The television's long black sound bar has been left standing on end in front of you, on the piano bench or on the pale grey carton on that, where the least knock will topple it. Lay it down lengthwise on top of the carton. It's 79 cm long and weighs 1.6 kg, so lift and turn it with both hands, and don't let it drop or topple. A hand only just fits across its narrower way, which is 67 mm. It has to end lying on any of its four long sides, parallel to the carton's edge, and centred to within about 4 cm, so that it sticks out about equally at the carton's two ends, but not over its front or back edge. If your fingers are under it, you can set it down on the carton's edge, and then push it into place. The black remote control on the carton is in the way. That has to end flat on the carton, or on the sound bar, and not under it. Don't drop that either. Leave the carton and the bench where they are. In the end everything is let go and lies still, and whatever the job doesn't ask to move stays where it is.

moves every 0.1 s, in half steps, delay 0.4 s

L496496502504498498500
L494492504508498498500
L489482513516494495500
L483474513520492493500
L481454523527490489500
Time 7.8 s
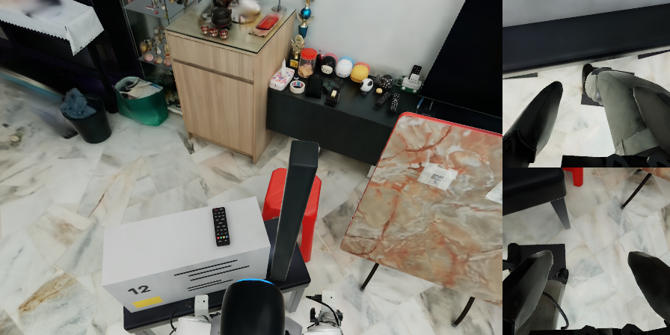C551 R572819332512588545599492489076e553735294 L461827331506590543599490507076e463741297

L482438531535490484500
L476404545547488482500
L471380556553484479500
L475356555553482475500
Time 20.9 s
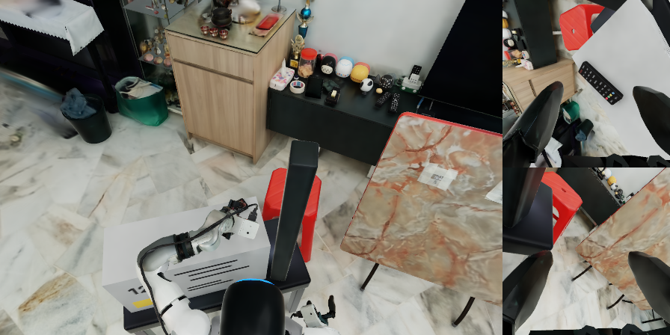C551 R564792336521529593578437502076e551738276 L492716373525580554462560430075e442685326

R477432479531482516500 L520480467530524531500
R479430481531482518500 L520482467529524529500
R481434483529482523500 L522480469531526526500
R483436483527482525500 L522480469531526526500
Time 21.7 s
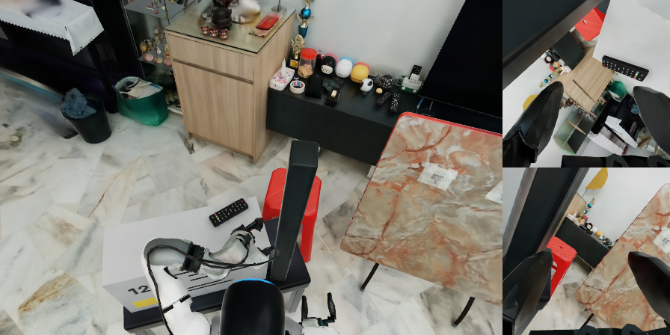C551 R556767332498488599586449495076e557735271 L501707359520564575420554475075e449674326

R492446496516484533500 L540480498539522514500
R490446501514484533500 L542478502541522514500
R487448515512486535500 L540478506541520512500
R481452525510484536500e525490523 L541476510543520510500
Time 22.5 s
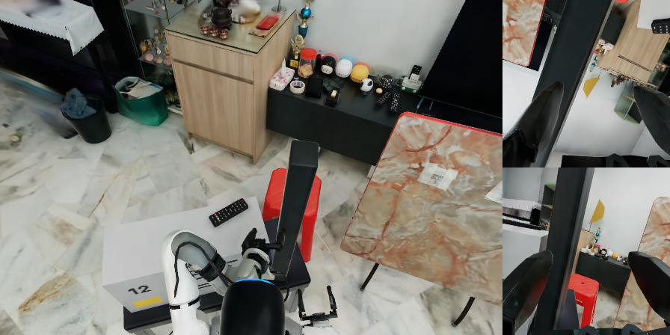C551 R550749334486466593598482509076e562733272 L516699354536530588409534525075e465664326

R448506573484518505500 L532478506541508512500
R453504568486520503500 L529480511537500512500
R465504556490520503500 L523486521529492511500
R472502549490518505500 L516490529522484509500
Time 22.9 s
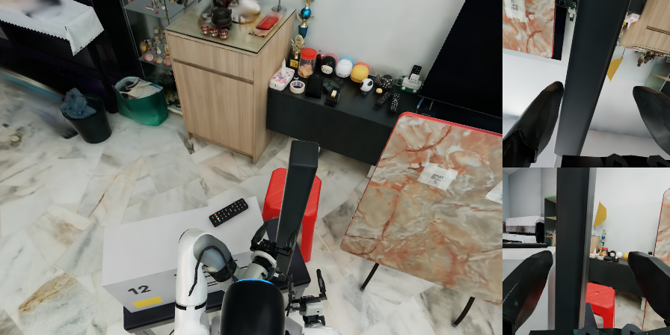C551 R542745345488466593599494510076e563733278 L523695353544512589411520542075e474662324

R484500539494516506500 L508494534516482505500
R494500530494514504500 L504498532510482501500
R501498518498510502500 L497498524506486500500
R504498508 L495502518502490498500e512502495
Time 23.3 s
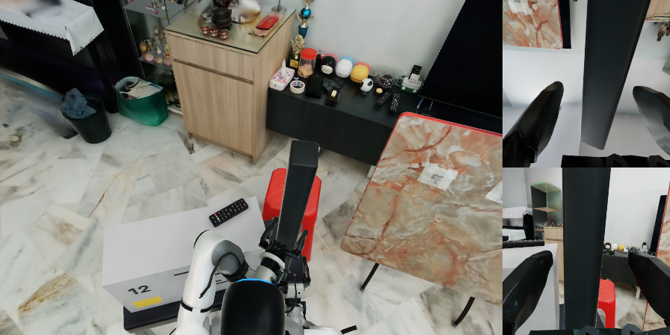C551 R533746356498472596600497501076e558736283 L529692354547497588412504547075e482662322

R506496504 L493504512500494498500e508500496
R504496504 L493502512
R504496504 L491500512
R504494504 L493502510
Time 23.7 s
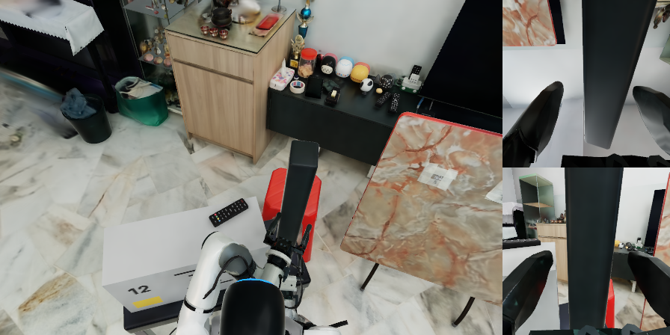C551 R531746360504476597600498495076e554737286 L531691357541492591409499541075e486663321

R504496502 L493502510
R502496502 L494502506
hold
hold
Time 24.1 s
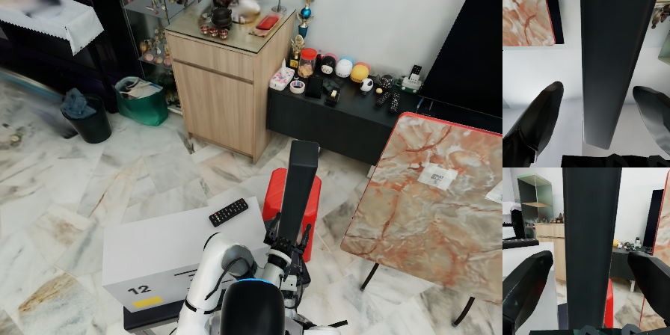C551 R531746360505475597600499494076e554737286 L530691357540492591408500540075e487663321

hold
hold
hold
R496500506502502500500 L500498504500496500500
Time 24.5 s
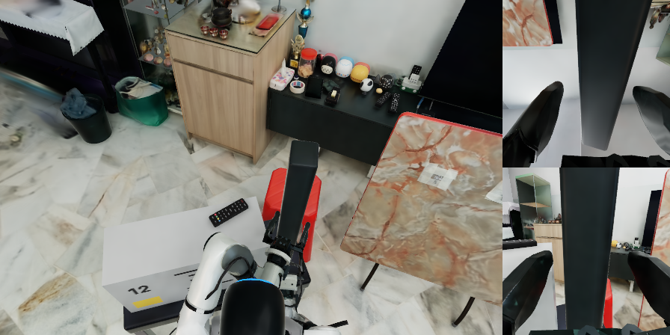C551 R532746360506475597600499494076e553737287 L530691358539492592408500539075e487663321

R495498512504504500500 L498498508502490498500
R495500524504506500500 L501498520502482498500
R500500532504508498500 L503498528502478498500
R504502536502508498500 L506498538500476500500e526506491
R508504536500508498500 L508498540500478500500e525506489
R512506535498506500500 L506498542500480500500
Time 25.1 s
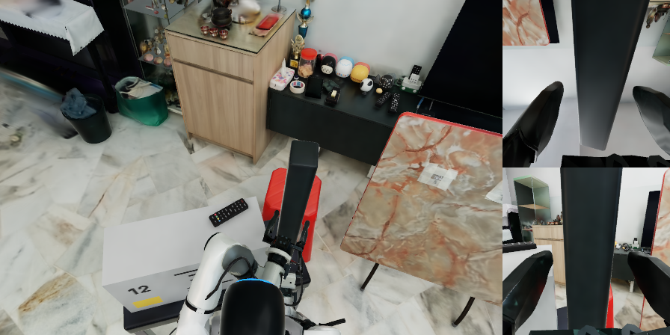C551 R531745363508473596600500491076e551737289 L530691360535491593406501535075e488663321

R510504538498506500500 L504494546500480498500
R510504534 L506496538500486500500
R507504528 L510496532500490500500
R507504520 L507496522e512504495
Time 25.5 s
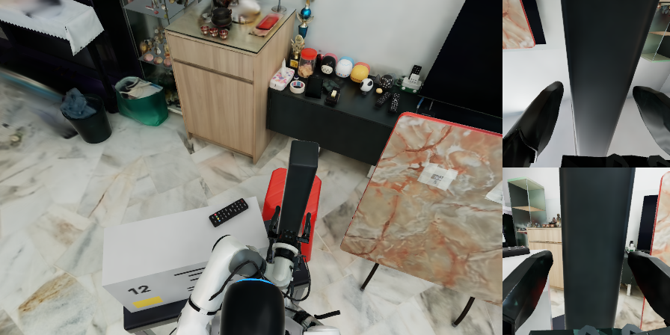C551 R531745369512472595599499487076e547737295 L531691366522490597402501522075e491665320

R505504516500502500500 L507498516e512502493
R503502510 L503498510
R502502504 L500494506
L502494502
